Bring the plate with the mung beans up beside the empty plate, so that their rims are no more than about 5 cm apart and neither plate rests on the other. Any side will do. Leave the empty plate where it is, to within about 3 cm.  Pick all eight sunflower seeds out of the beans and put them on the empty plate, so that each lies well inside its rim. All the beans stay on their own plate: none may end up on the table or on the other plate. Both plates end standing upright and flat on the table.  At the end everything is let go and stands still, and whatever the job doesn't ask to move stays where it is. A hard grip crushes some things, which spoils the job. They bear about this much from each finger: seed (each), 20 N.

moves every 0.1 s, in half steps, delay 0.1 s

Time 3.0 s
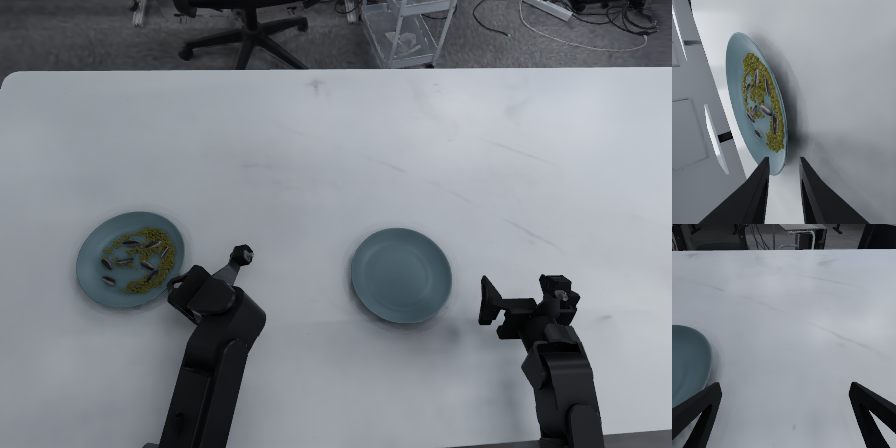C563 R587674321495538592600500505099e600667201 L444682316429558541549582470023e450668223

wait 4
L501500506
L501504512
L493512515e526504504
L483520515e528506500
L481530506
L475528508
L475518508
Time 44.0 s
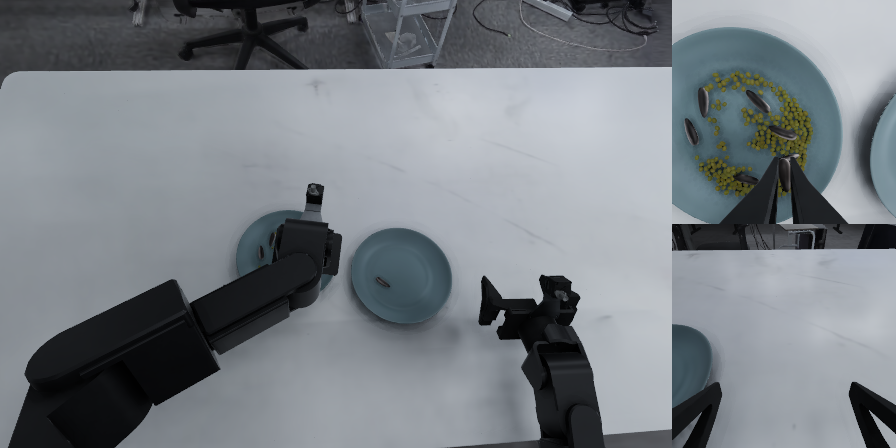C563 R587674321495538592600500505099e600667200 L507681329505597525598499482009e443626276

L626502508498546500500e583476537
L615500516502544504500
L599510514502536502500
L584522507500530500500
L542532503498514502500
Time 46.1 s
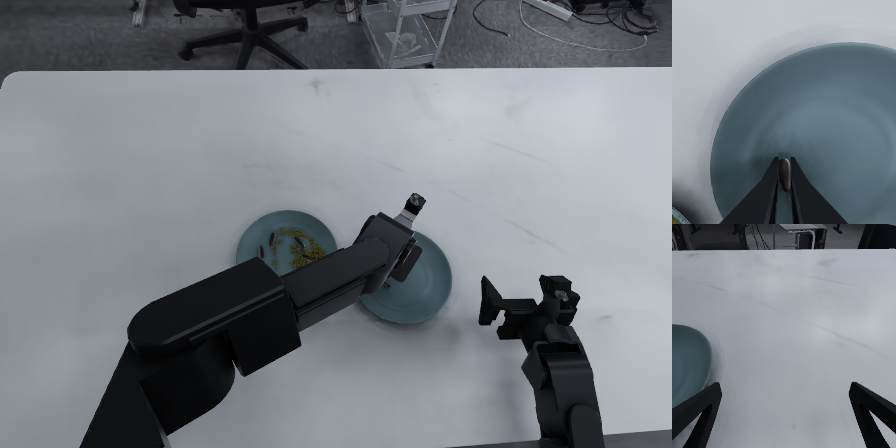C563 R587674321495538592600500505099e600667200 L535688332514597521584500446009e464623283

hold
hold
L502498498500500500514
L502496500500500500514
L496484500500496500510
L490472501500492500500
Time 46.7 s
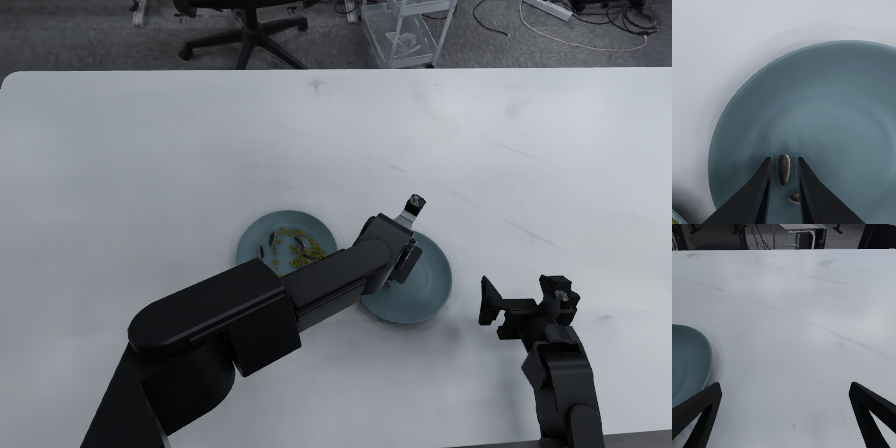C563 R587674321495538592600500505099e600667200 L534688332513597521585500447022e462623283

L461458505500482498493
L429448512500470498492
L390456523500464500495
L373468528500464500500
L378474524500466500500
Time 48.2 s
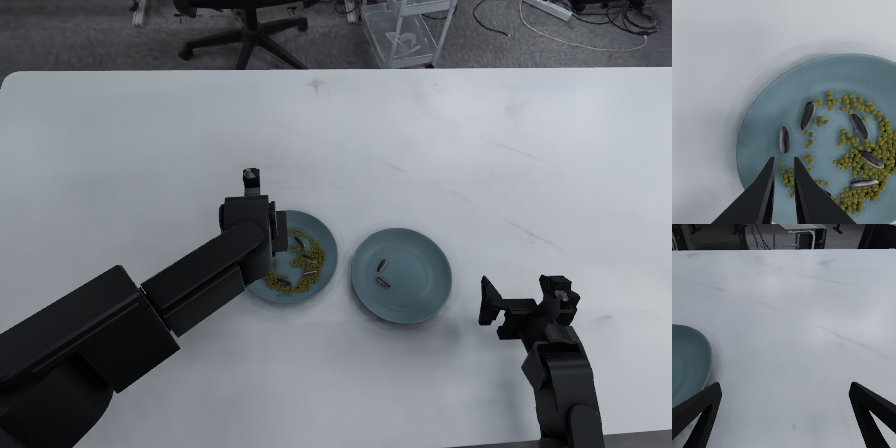C563 R587674321495538592600500505099e600667200 L477683335497598518599500512014e430621273

L498524504
L506508504
L503496506
L498492506
L496494506
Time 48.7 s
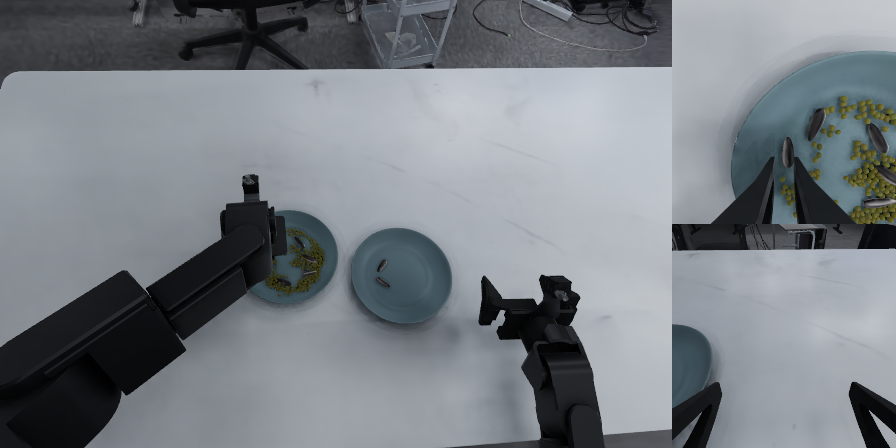C563 R587674321495538592600500505099e600667200 L477687334497598517599501513014e431623273

L496494506
L496494506
L496496506
L496498504
L496498502
L498496502
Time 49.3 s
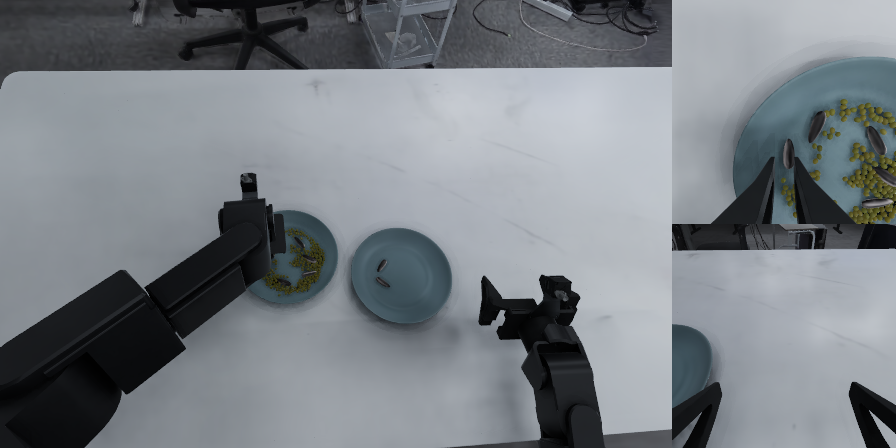C563 R587674321495538592600500505099e600667200 L477686335498599517599500515014e431623273

L498496502
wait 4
L502500502
L504504502
L504508500
L504512498
L504520498
L506526497
L509524491
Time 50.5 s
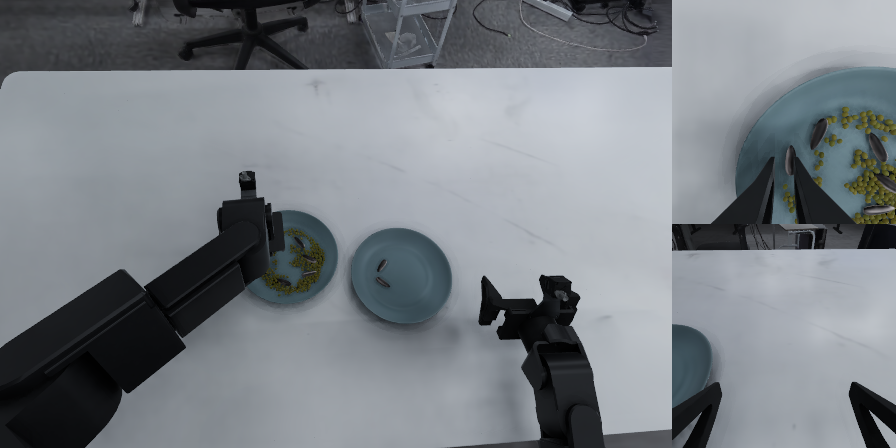C563 R587674321495538592600500505099e600667200 L476687336497598519599500515014e431623273

L509518489
L509512493
L509510493
L508510495
L506510495
L502508494
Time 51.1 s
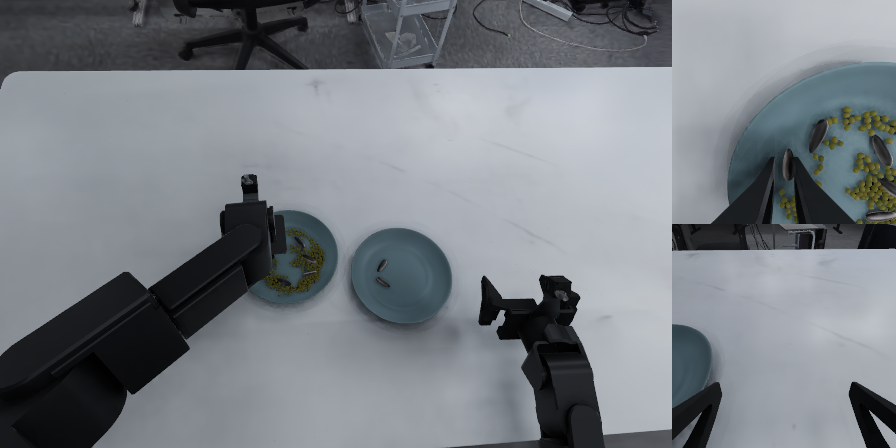C563 R587674321495538592600500505099e600667200 L477689336498598518599500515014e432624272

L498506496
hold
hold
L498500500500500500494
L498500500500500500494
hold
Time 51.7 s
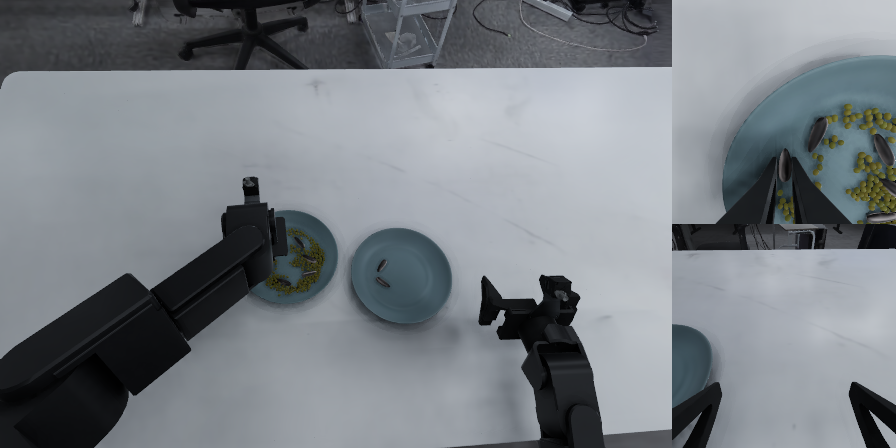C563 R587674321495538592600500505099e600667200 L477690335498598517599499515008e432625272

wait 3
L498486500
L498472500
L500458504
L497446510
L490450519506502502500
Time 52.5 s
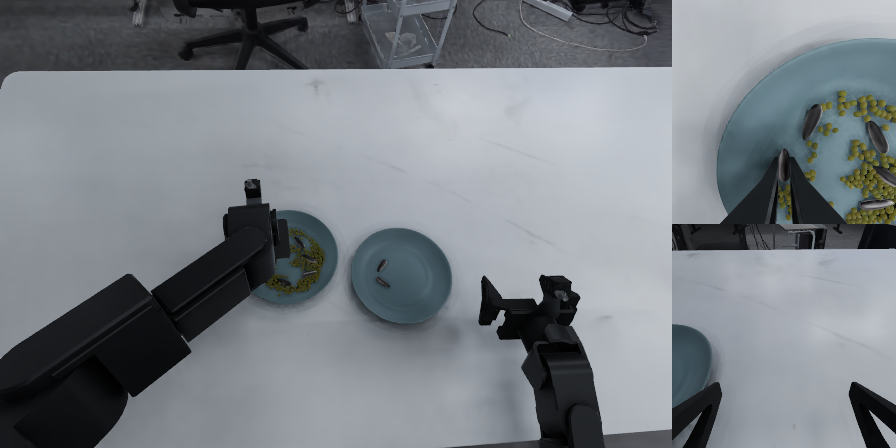C563 R587674321495538592600500505099e600667200 L479688332499599514599498515008e431624272

L490458525508502503500
L490460529510502503500
L492460529510500503500
L490460529510500503500
L492460527510502503500
L492462527508502503500
L494470524506500502500
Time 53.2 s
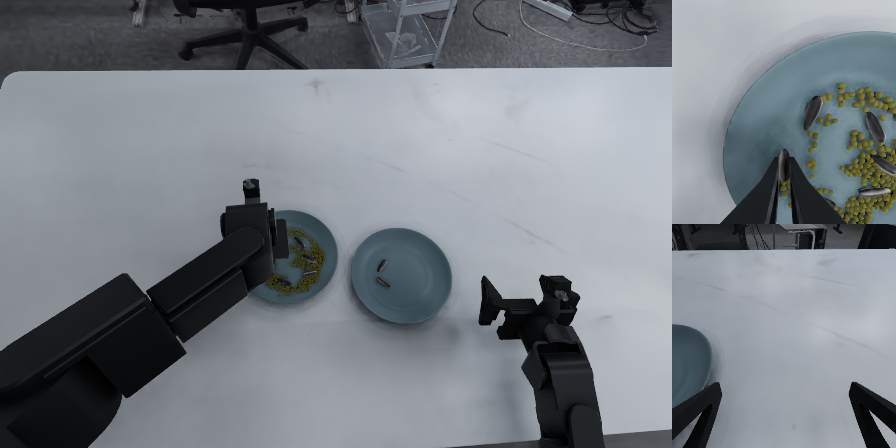C563 R587674321495538592600500505099e600667200 L478685334499599515599499515008e430623272

L497486512
hold
hold
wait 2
L514494501500504500500
L526492498500508500500
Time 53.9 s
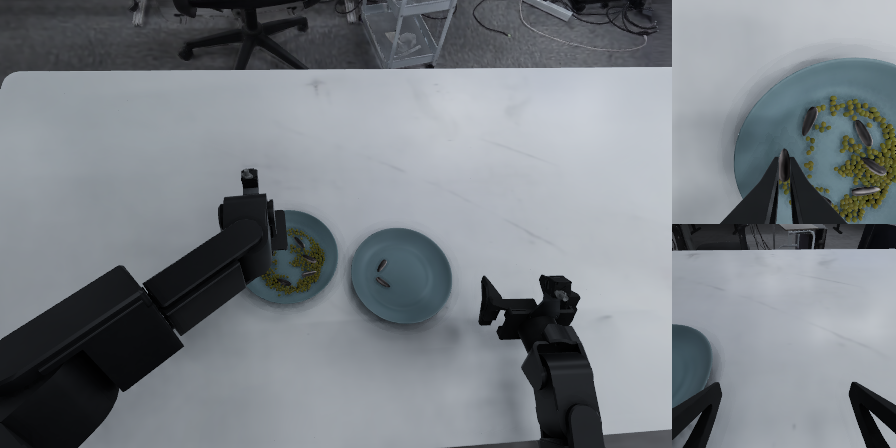C563 R587674321495538592600500505099e600667200 L478683335498599516599500514008e431621274

L558488497502518500500
L591486493502528498500
L625488490500536496500
L633490489500538496500
L625492490502538498500
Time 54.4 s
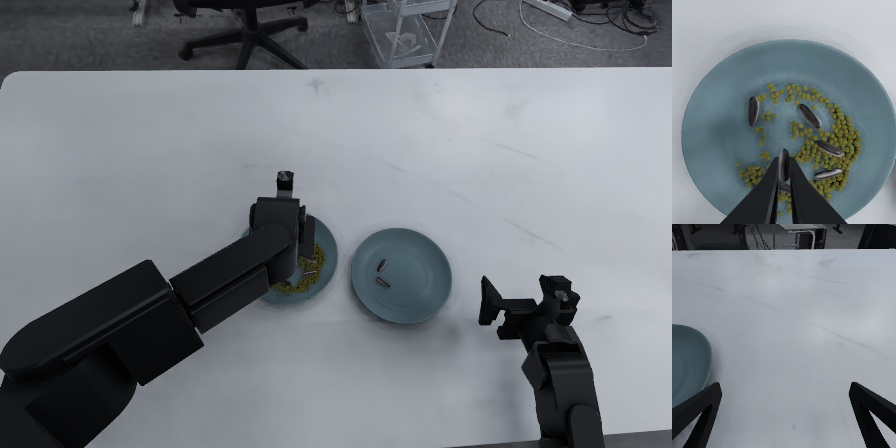C563 R587674321495538592600500505099e600667200 L496682333502599517600499492008e439620278

L619496490502536500500e572484532
L613498491500532500500e576482530
L613496491500534500500
L615496491500534500500
L613500489500534500500
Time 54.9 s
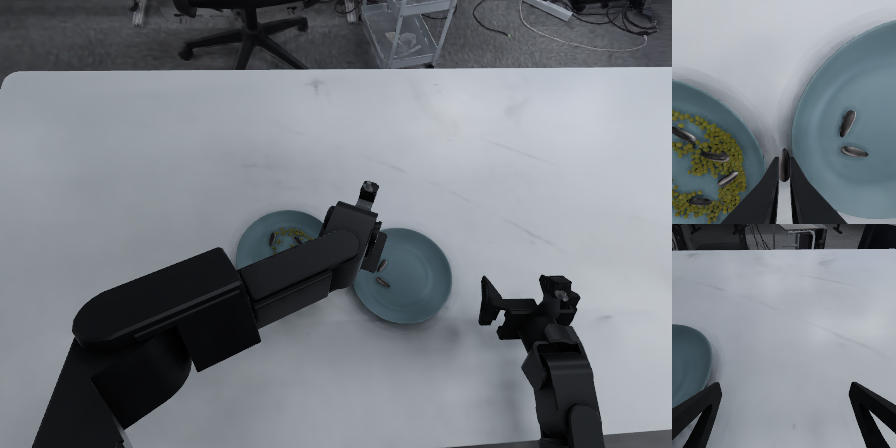C563 R587674321495538592600500505099e600667200 L523681330507599515592499462008e455618284

L595506494500528500500
L577514496500522500500
L538526499500510500500
L514534499
L502536494
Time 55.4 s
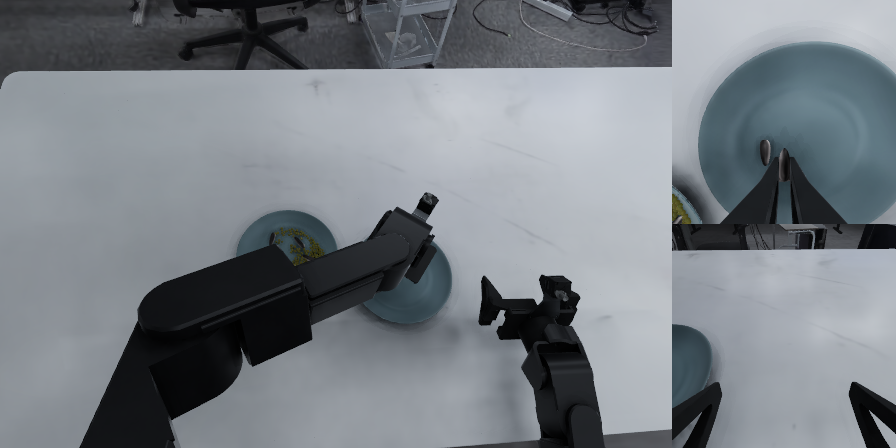C563 R587674321495538592600500505099e600667200 L538684330510598516585500447008e468617286

L503538486
L510532479494500500500
L514526477492502499500
L516524475492502499500
L516524475494500498500
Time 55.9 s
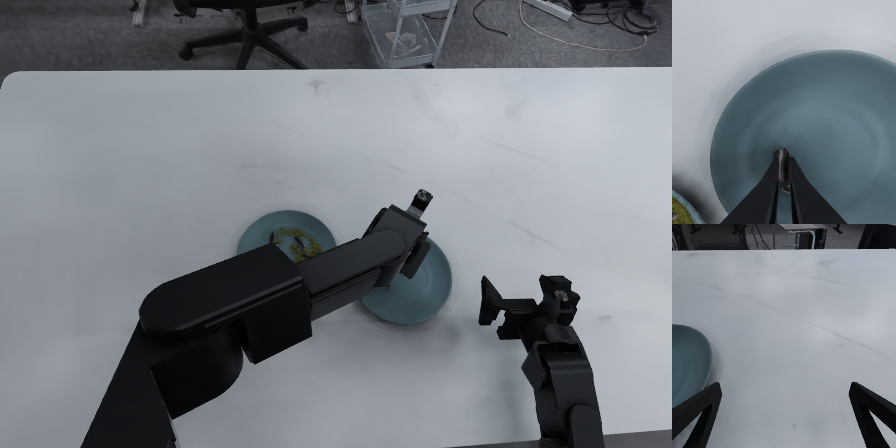C563 R587674321495538592600500505099e600667200 L536685332509598517585501447008e468617286

L514524475494500498500
L514522475494502498500
L512522475494502500500
L510522477494500500500
L506522480
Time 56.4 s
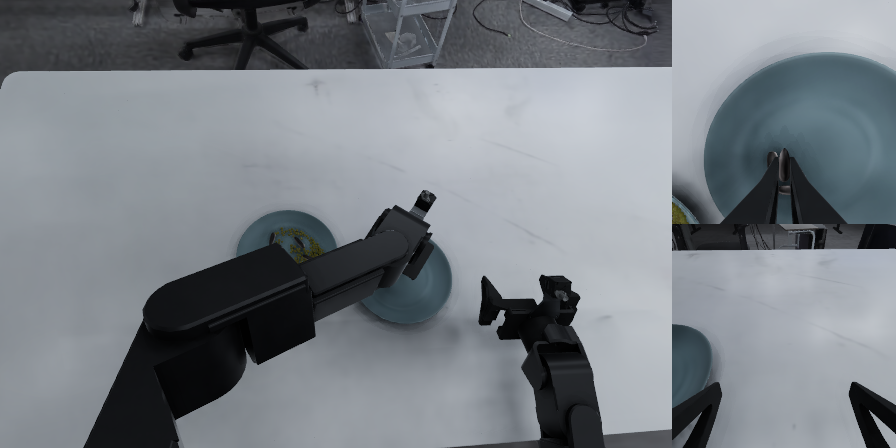C563 R587674321495538592600500505099e600667200 L538686331510598516585501447008e469617286

L501518486
L498508496
hold
hold
hold
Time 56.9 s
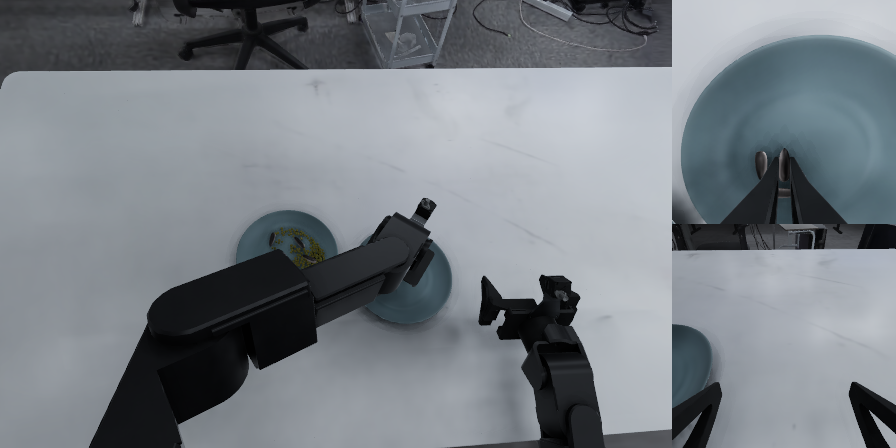C563 R587674321495538592600500505099e600667200 L538688329510598515585500447008e470619285

hold
L500498498500500500515
L500496498500500500515
L496484500500498498510
L490474503
L461458513504492498492
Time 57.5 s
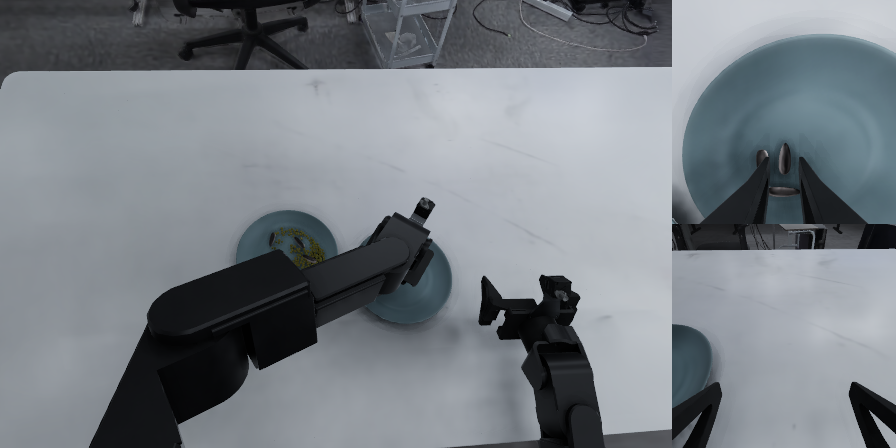C563 R587674321495538592600500505099e600667200 L539687328510599514585499448022e467619285

L425448528506484499492
L388454545508480499495
L379458552510478497500
L383460551512480497500
L388460547510480497500
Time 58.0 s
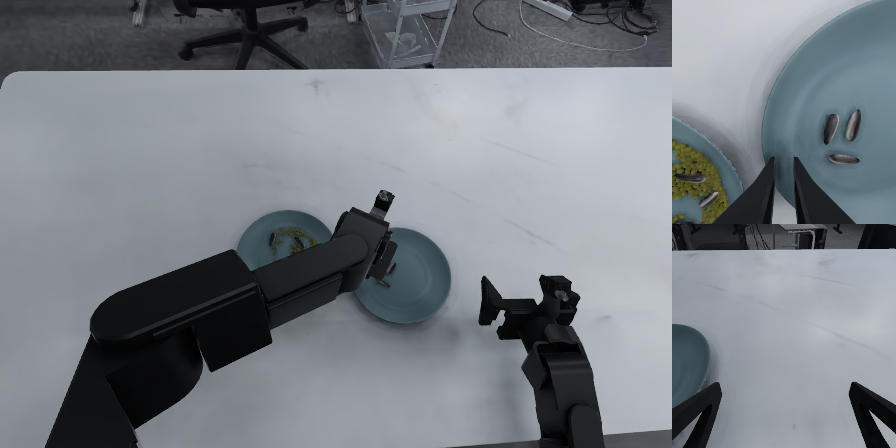C563 R587674321495538592600500505099e600667200 L517685331507598516592500460014e452618283

L384460547510480497500
L382460548512480497500
L382462546510480497500
L384464545510480497500
L400474540510482497500
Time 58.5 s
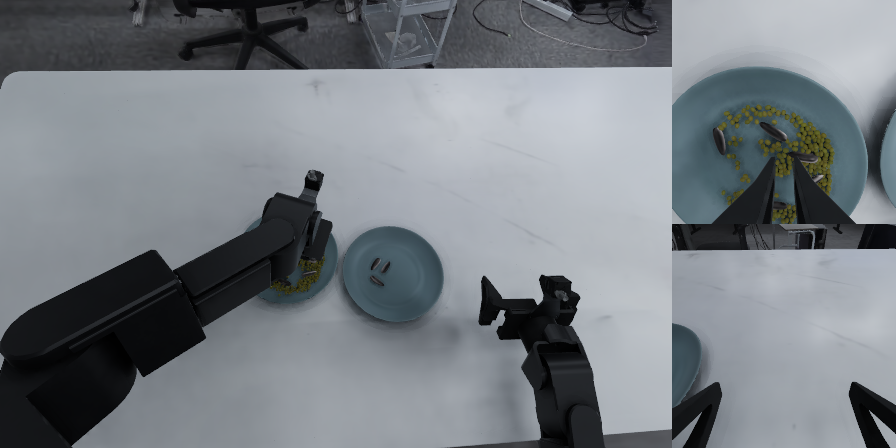C563 R587674321495538592600500505099e600667200 L491682338505598521597500475014e436617278

L415486533508484499500
L454504524504490498500
L481520516502494498500
L491524511
L498522506
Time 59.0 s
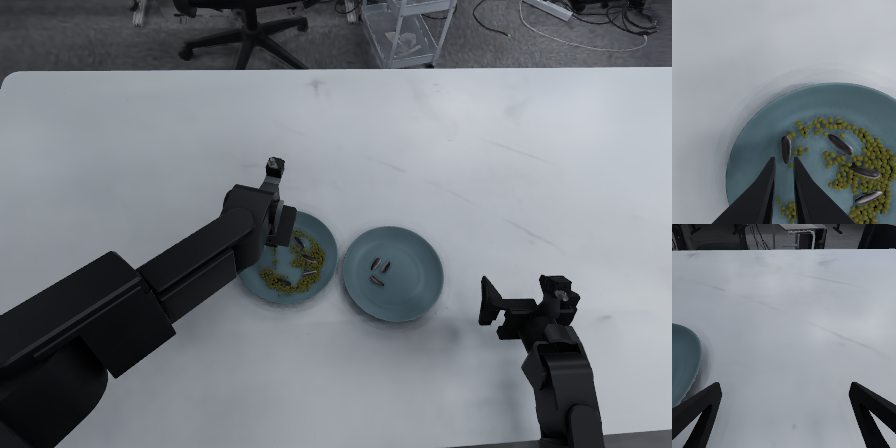C563 R587674321495538592600500505099e600667200 L481685342504597525598500482014e430616276

L505508506
L506498504e504512496
L500496504
L500496504
L502494504
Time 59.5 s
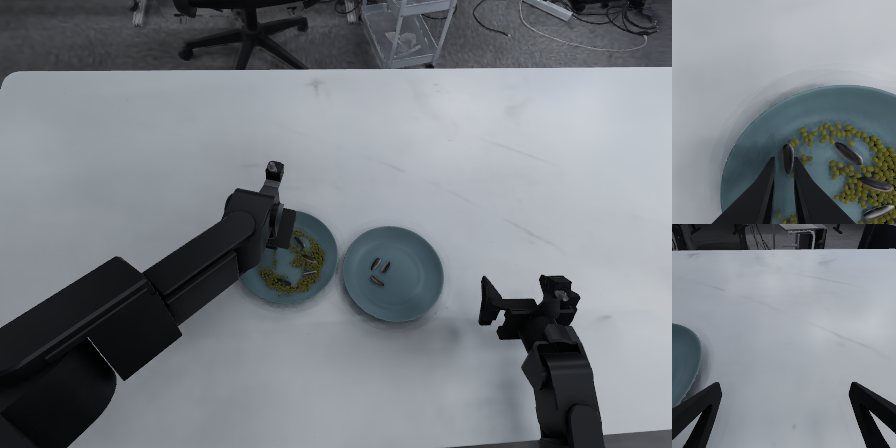C563 R587674321495538592600500505099e600667200 L481686343504597526598500482014e431619275

L502494504
L502494504
hold
hold
hold
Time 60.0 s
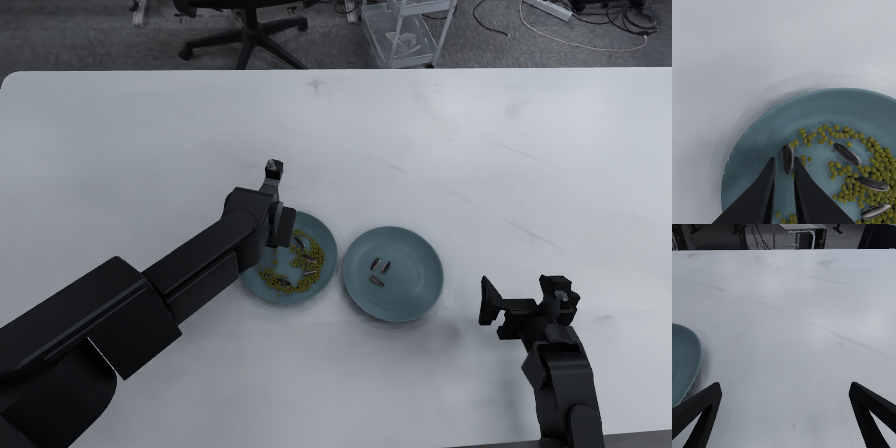C563 R587674321495538592600500505099e600667200 L482686343505596526598499482014e431619275

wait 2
L500510498
L500518498
L500524496
L500524496
L498514498
L498506498
L496504498
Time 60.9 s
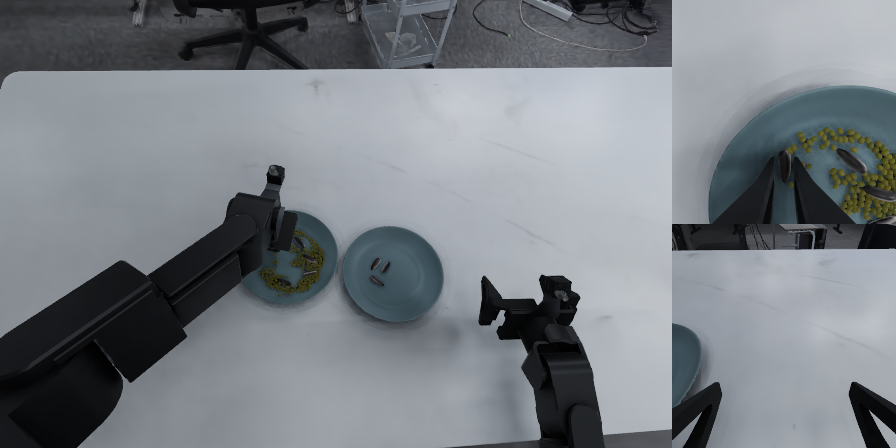C563 R587674321495538592600500505099e600667200 L482689343506597525598499482014e432620275

L498504498
L498504498
L498504498
L498504498
L498504498
L498504498
L498504498
L498504498
L498504498
L498502498
hold
L498502498500500500495
L498502498500500500495
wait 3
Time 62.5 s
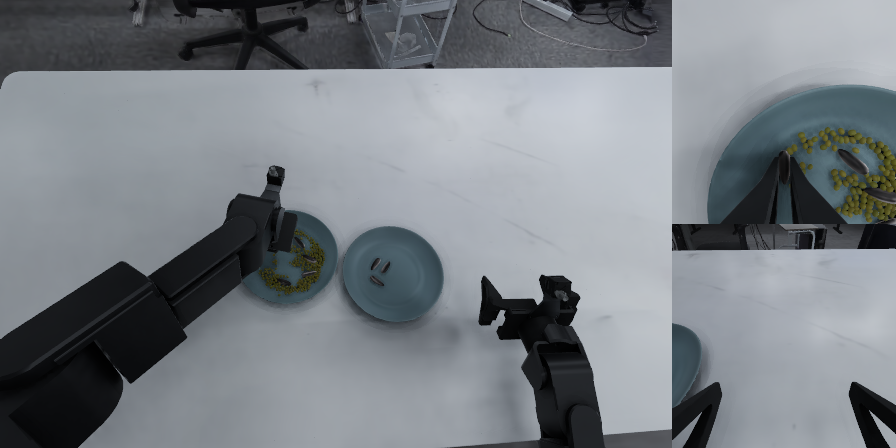C563 R587674321495538592600500505099e600667200 L482689343505596526598499482008e432621275

hold
L502486500
L502470500
L502458502
L497448510
L491454517
L490458525508498501500
L492460527508498501500
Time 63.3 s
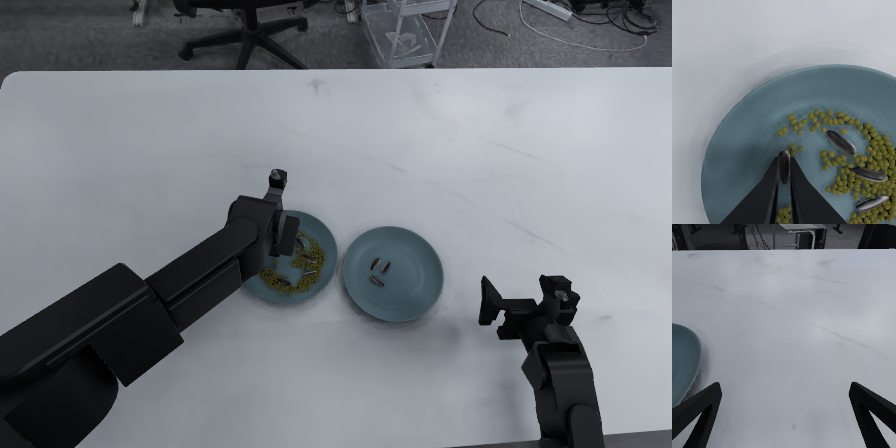C563 R587674321495538592600500505099e600667200 L483688339506597523598499482008e431620274

L494460528508500501500
L494460528508500501500
L494460528508500501500
L494464524506500500500
L494466524506500500500
L494470524506500500500
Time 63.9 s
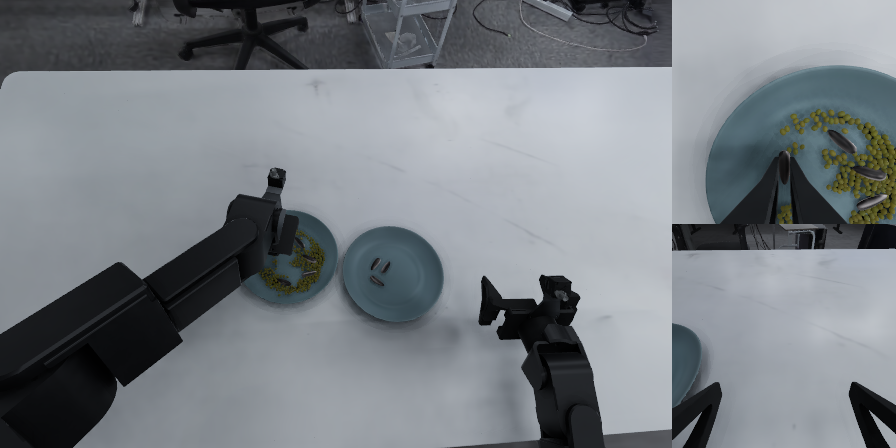C563 R587674321495538592600500505099e600667200 L483686341505597524598499482008e431620274

L499482514
L500494504
hold
hold
L510494497500502500500
L523490492500504500500
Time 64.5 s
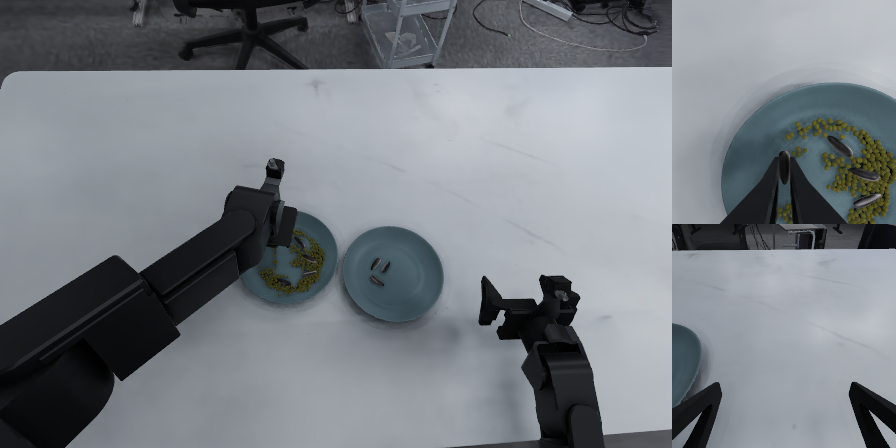C563 R587674321495538592600500505099e600667200 L482684342505597525598499482008e431618275

L556488479502512500500
L585488469502516500500
L612494457500522500500
L633498451500528498500
L633500449500528498500
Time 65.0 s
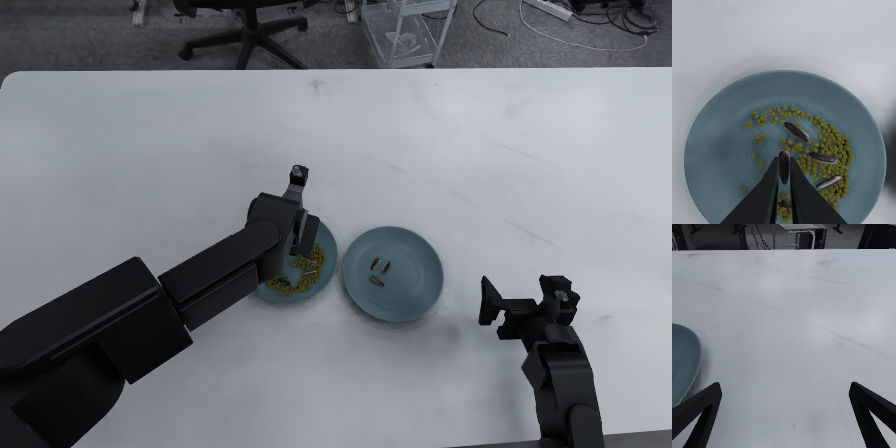C563 R587674321495538592600500505099e600667200 L498681336508597525596499473008e436619277

L621504448500524500500
L617508447498522500500
L621508444498524500500
L619508442498524500500
L617510440498524500500
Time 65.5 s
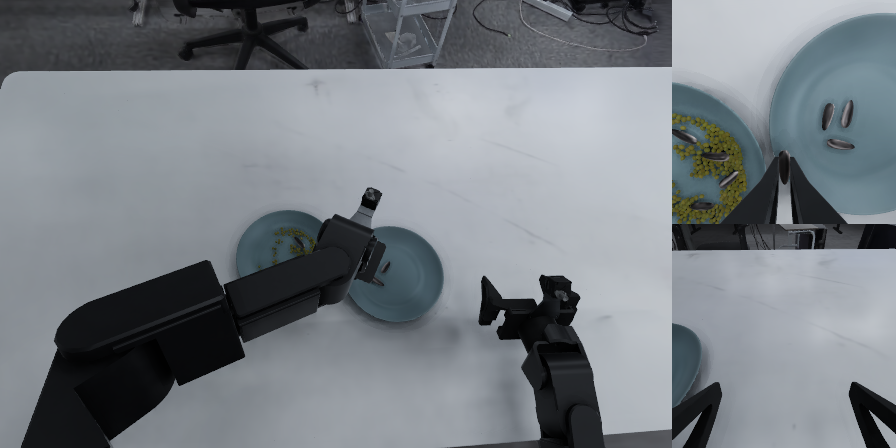C563 R587674321495538592600500505099e600667200 L523680326512596524590500457008e450621281

L601518448498520500500
L584530453498518500500
L549544466498510502500
L518558473494504503500
L504560476494502503500
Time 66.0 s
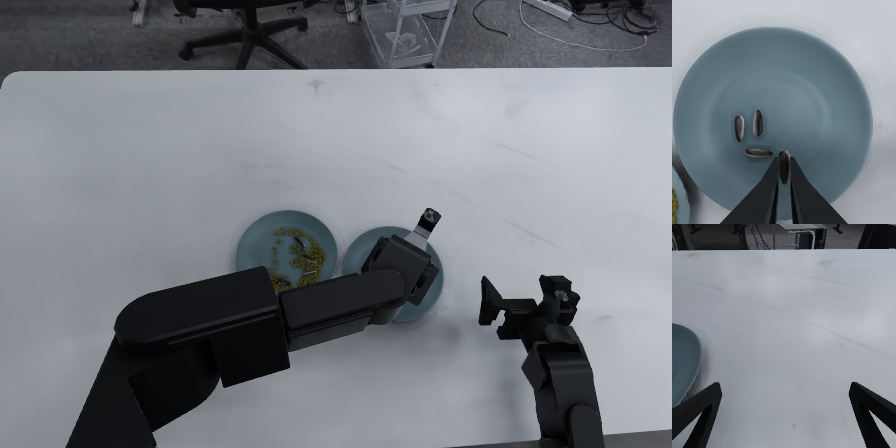C563 R587674321495538592600500505099e600667200 L538680322515596525585501447008e461621283

L506562470492500501500
L511556461490502501500
L512552455488502501500
L516550451488502499500
L516550453488502499500
